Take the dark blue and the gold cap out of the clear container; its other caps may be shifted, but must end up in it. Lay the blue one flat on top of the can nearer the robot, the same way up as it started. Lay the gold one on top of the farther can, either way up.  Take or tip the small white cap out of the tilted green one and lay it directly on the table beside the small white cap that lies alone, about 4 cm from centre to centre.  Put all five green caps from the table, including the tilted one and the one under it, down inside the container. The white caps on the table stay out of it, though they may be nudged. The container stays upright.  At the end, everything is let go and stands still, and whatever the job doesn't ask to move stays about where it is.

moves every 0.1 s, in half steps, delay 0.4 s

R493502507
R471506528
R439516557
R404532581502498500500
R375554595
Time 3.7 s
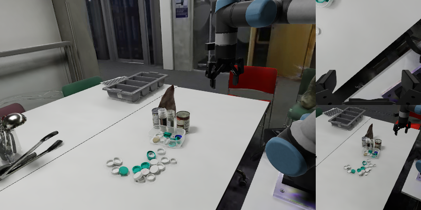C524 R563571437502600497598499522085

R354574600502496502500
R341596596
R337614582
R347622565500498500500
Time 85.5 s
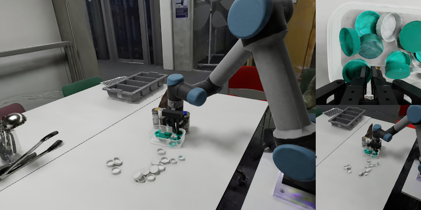C524 R518645478499599511406495534005

hold
hold
R500500500500500500514
R500498500500500500512
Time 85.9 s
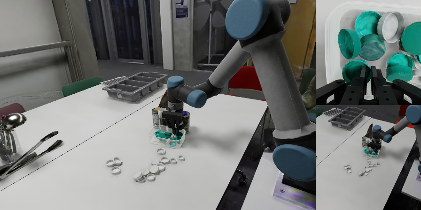C524 R518646478499599511406495534005

R500498500500500500512
hold
R500468500
R500438500
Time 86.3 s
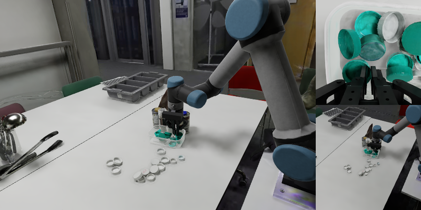C524 R518646478499599511406495534017

R495396495
R489378491
R474370471
R464378454
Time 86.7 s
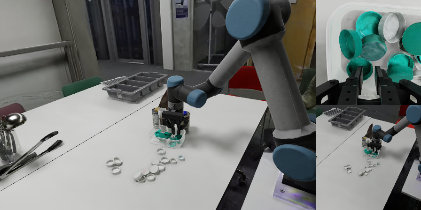C524 R518642478500599511406496534017

R456386443502500502540
R456390445502500502540
R471424465502500502540
R486458486503500504537
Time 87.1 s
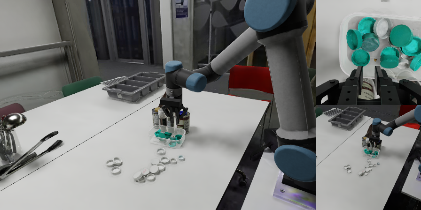C524 R515623473500599510406497534017

R498484500503500504525
R498484500503500504513
R498484500
R498486500
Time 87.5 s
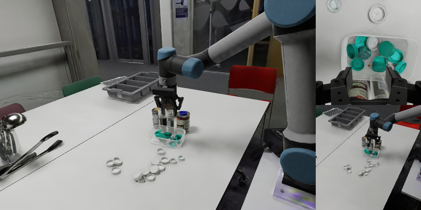C524 R510611466500599510406497534057

R498490500
R498494500
R500496500
hold
